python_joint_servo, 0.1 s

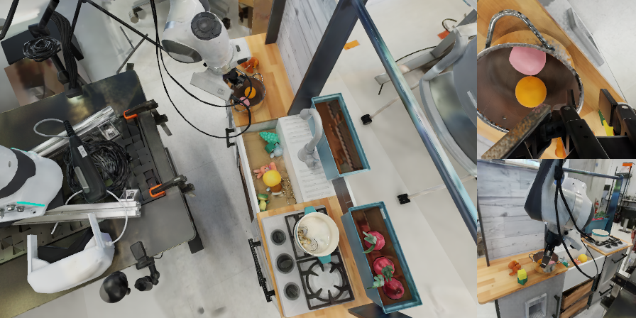R joints 46 58 -27 -102 74 157 -77, 622 192 74, 22 14 -97, -65 76 -4, 30. Camera 450 -341 883, 11 30 -95, 93 -35 0
arm.servo_j([0.796, 1.019, -0.472, -1.779, 1.289, 2.740, -1.341])
arm.gripper.move(0.030)

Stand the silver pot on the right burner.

arm.servo_j([0.785, 1.088, -0.462, -1.712, 1.304, 2.770, -1.321])
